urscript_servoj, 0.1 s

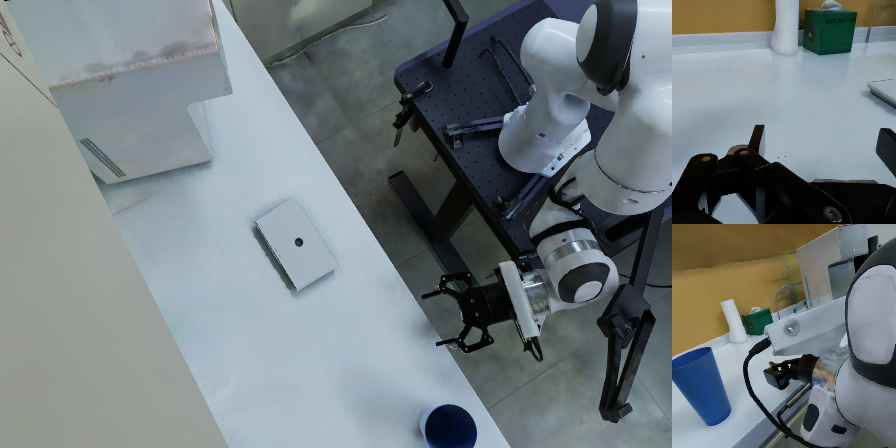R joints 31 15 20 -148 -110 102 -19, 469 233 71, 95 -27 -17, -28 -96 -1, 88. Camera 674 239 1082, -14 -25 -96, -86 50 0
servoj([0.5433, 0.2580, 0.3500, -2.5798, -1.9276, 1.7756, -0.3396])
rq_move(0)

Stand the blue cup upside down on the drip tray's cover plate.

servoj([0.6147, 0.3154, 0.3644, -2.5960, -2.1557, 1.6690, -0.2870])
